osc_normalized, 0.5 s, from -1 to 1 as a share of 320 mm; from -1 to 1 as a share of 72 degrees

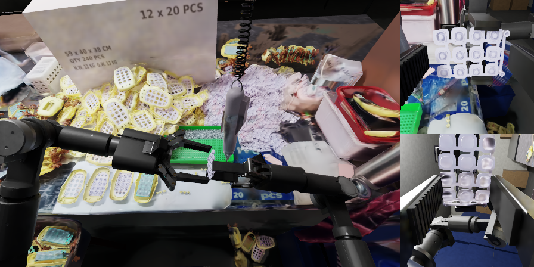R 430 -44 215, 0 97 25, 4 25 -97, 42. L 444 -30 219, -5 -96 -26, -100 5 1, 69. Camera 262 -34 597, 57 5 -82, 4 -100 -4

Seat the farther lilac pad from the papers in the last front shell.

[0.001, 0.000, 0.003, 0.000, -0.002, 0.000, 0.15, -0.003, -0.002, -0.002, -0.001, 0.002, -0.003, -0.53]
